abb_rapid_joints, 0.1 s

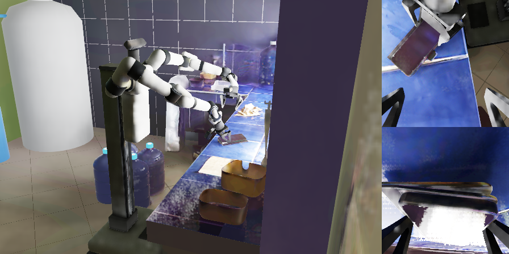R joints -47 -31 -79 -34 -102 -35 -26, 440 272 25, 37 31 -88, -64 77 0, 74. L joints -47 70 -44 -68 18 -30 -87, 422 398 187, -8 -47 -88, -98 17 0, 89. Camera 918 -1651 819, -32 88 -34, 94 34 0
T_ROB_R: MoveAbsJ [-46.7,-30.8,-79.1,-34.2,-101.7,-34.8,-25.6], vmax, fine, tool0;
T_ROB_R: g_MoveTo 73.8;
T_ROB_L: MoveAbsJ [-47.1,70.1,-43.7,-68.4,18.1,-30.5,-87.2], vmax, fine, tool0;
T_ROB_L: g_MoveTo 89.5;

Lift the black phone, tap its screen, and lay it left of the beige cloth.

T_ROB_R: MoveAbsJ [-45.8,-31.7,-79.1,-32.8,-103.0,-34.3,-24.9], vmax, fine, tool0;
T_ROB_R: g_MoveTo 33.6;
T_ROB_L: g_MoveTo 90.0;
